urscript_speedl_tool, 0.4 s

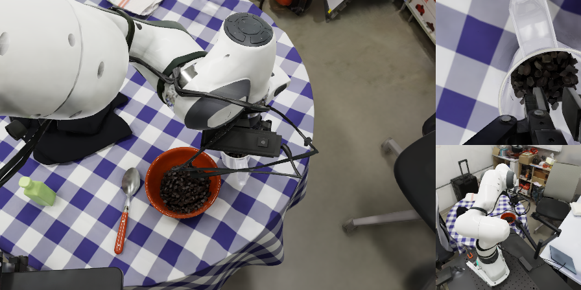R 40 731 365, 0 100 0, -99 0 15, 19. Camera 822, 0 90 44, 100 0 0

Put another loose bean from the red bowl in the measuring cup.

speedl(in_tool([0.064, 0.075, -0.063, -0.01, 0.00, 0.47]), a=5)
rq_move(200)
